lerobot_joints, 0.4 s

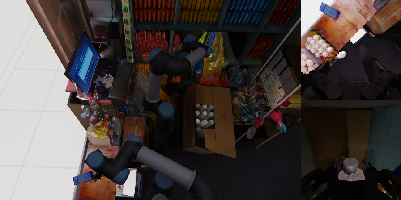R joints -303 -79 99 -7 70 176, -175 -906 649, -22 -95 -21, -97 22 0, 44. L joints -203 -116 115 -90 -90 17, 337 237 658, 2 -1 -100, -65 -76 -1, 85. Camera 77 434 1805, 3 -51 -86, -100 -7 0
{"right_j1.pos": -302.9, "right_j2.pos": -79.0, "right_j3.pos": 98.6, "right_j4.pos": -6.6, "right_j5.pos": 70.4, "right_j6.pos": 175.6, "right_grip.pos": 52, "left_j1.pos": -203.5, "left_j2.pos": -116.0, "left_j3.pos": 115.0, "left_j4.pos": -90.2, "left_j5.pos": -90.2, "left_j6.pos": 17.1, "left_grip.pos": 100}

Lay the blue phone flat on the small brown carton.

{"right_j1.pos": -303.6, "right_j2.pos": -81.9, "right_j3.pos": 99.3, "right_j4.pos": -4.6, "right_j5.pos": 69.7, "right_j6.pos": 175.4, "right_grip.pos": 52, "left_j1.pos": -203.5, "left_j2.pos": -116.0, "left_j3.pos": 115.0, "left_j4.pos": -90.2, "left_j5.pos": -90.2, "left_j6.pos": 17.1, "left_grip.pos": 100}
